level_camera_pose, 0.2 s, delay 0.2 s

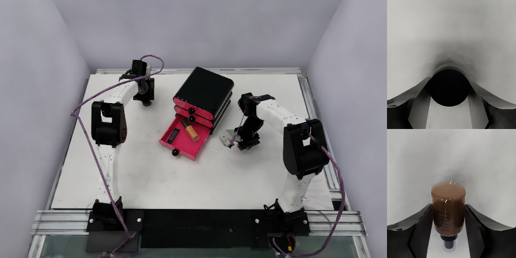R 198 902 460, -26 94 -20, -51 4 86, 37. L -244 926 730, 0 85 52, 100 1 -1, 47. Camera 959, -1 86 51, 100 2 0
R549726365474594480449504586037 L439732432500585552600501499047

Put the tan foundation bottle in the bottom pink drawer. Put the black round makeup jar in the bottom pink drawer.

R549721365473594481448502585000 L439721433500582557600500499001
